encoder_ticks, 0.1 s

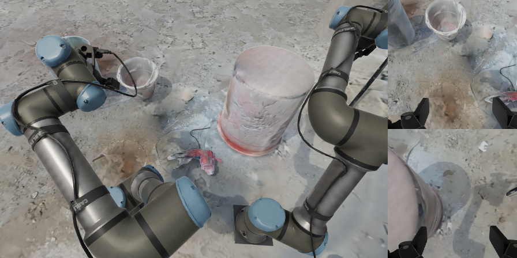R joints -112 -120 -43 -93 97 -22, 658 -668 601, 29 0 -96, 0 -100 0, 88. L joints -46 -54 -109 -85 72 40, 374 351 611, 48 1 -88, 1 -100 -1, 87. Camera -194 -18 1195, 57 2 -82, 6 -100 2
775,681,1560,990,3146,1803,88,1527,1436,804,1076,2870,2502,87

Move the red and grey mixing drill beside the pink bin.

775,681,1560,990,3146,1803,88,1527,1436,804,1076,2870,2502,85
